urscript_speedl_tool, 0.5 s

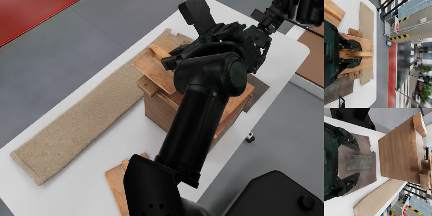R 260 728 614, -55 72 -43, -62 0 79, 83. L 13 528 484, -54 67 51, 67 -2 74, 19. Camera 780, 0 85 52, 100 0 0

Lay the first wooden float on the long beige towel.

speedl(in_tool([0.005, 0.000, -0.035, 0.00, 0.00, 0.00]), a=5) # right
rq_move(32) # right
speedl(in_tool([0.000, -0.001, 0.001, 0.00, 0.00, 0.00]), a=5) # left
rq_move(255) # left
